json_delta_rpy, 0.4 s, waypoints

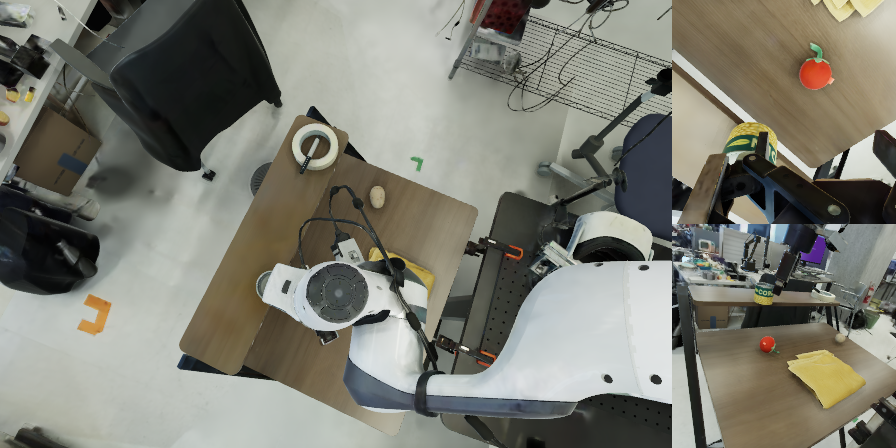R 693 189 197, 13 11 -99, -73 68 -2, 90. Camera 643 166 949, 9 -21 -97, -92 -38 0

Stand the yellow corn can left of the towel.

{"arm": {"position": {"x": 84.4, "y": -8.8, "z": 12.7}, "rotation": {"roll": 2.7, "pitch": -0.5, "yaw": -17.5}}}
